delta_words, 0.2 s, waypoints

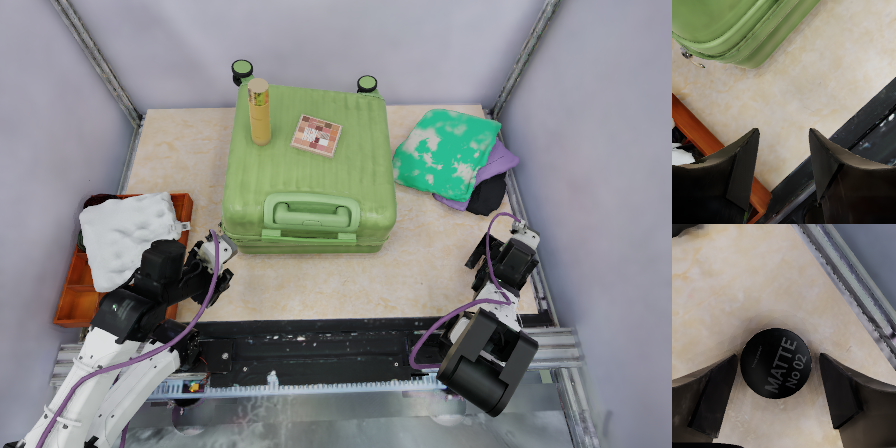R 425 934 365, 43 65 62, 82 0 -57, 83. L -250 817 290, 42 70 57, 72 12 -68, 49. Camera 956, 1 89 46, 100 -1 0

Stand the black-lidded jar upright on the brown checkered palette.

R right 2 up 2 away 3 tipaway 1 close 8 L right 0 tipaway 0 open 1
